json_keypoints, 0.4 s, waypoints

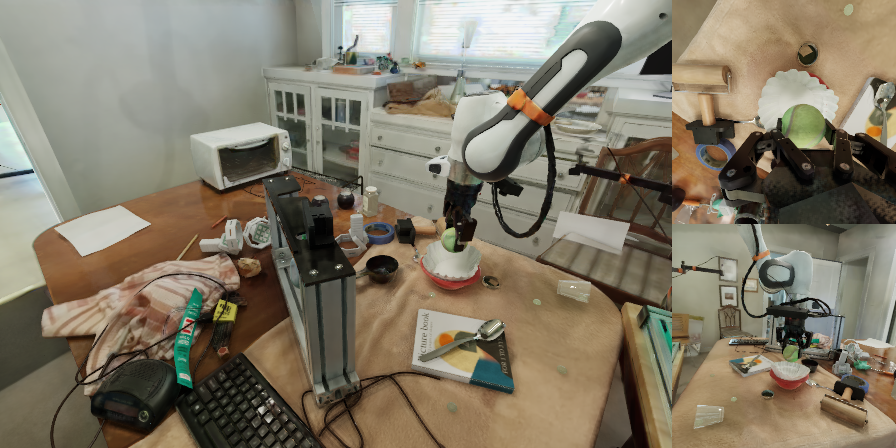R 491 -186 124, -1 -1 -100, -55 83 -1, 63. Camera 381 537 573, 46 -73 -51, -85 -53 -1
{"arm": {"points": [492.5, -184.9, 243.6, 514.3, -220.9, 123.9, 468.6, -152.0, 123.4]}}

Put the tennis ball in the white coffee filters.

{"arm": {"points": [494.1, -184.1, 239.0, 506.3, -201.1, 118.9, 482.1, -165.7, 119.1]}}
